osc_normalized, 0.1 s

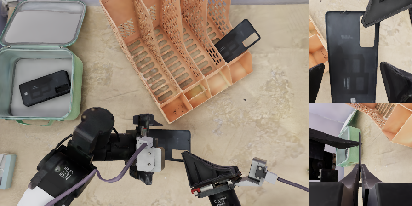R 242 -69 202, 92 33 -20, -2 -49 -87, 3. L 263 0 176, -2 -90 -44, -100 2 1, 88. Camera 299 1 713, 13 2 -99, -1 -100 -2

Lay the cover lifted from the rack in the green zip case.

[0.000, 0.000, 0.000, 0.000, 0.000, 0.000, 1.00, 0.002, 0.000, -0.003, 0.000, 0.000, 0.000, -1.00]
